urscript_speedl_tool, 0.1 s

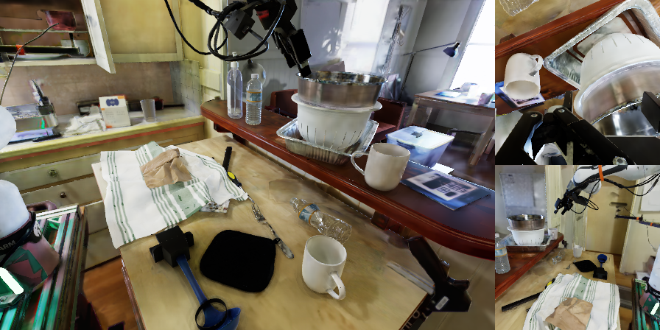R 120 60 597, 50 82 28, -26 -17 95, 71. Camera 483, 1 47 88, 100 -3 0

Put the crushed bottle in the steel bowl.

speedl(in_tool([0.092, -0.101, 0.051, -0.01, 0.07, 0.57]), a=5)
rq_move(51)
